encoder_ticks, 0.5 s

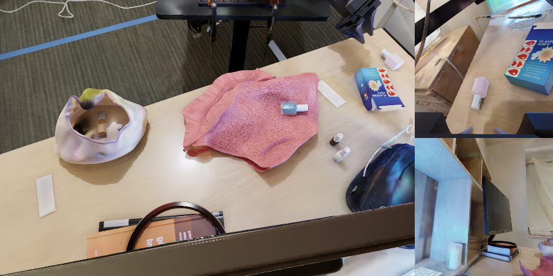R joints 50 103 33 47 -2 29, 256 344 51, 57 72 -39, 56 -69 -46, 28. Camera 892 -129 622, -46 0 -89, 0 100 0
2612,3223,2423,2585,2022,2376,28

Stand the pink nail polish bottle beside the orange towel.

2638,3352,2539,2606,2046,2466,28
